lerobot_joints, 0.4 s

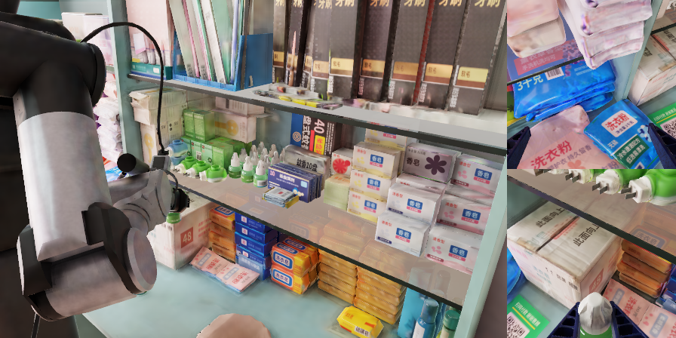R joints 8 -39 37 -133 -5 36 -75, 311 -50 275, 68 55 -48, 63 -78 0, 26. L joints 52 43 45 -125 108 49 145, 242 414 381, 75 -31 -59, -38 -92 0, 103. Camera -227 -765 749, 71 59 -39, 64 -77 1
{"right_j1.pos": 8.0, "right_j2.pos": -39.2, "right_j3.pos": 37.3, "right_j4.pos": -132.7, "right_j5.pos": -5.1, "right_j6.pos": 35.5, "right_j7.pos": -75.4, "right_grip.pos": 25, "left_j1.pos": 52.2, "left_j2.pos": 43.0, "left_j3.pos": 44.5, "left_j4.pos": -125.3, "left_j5.pos": 108.0, "left_j6.pos": 48.9, "left_j7.pos": 144.7, "left_grip.pos": 100}

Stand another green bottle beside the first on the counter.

{"right_j1.pos": 2.6, "right_j2.pos": -33.2, "right_j3.pos": 47.8, "right_j4.pos": -104.0, "right_j5.pos": -3.6, "right_j6.pos": 14.0, "right_j7.pos": -80.5, "right_grip.pos": 15, "left_j1.pos": 52.2, "left_j2.pos": 43.0, "left_j3.pos": 44.5, "left_j4.pos": -125.3, "left_j5.pos": 108.0, "left_j6.pos": 48.9, "left_j7.pos": 144.7, "left_grip.pos": 100}
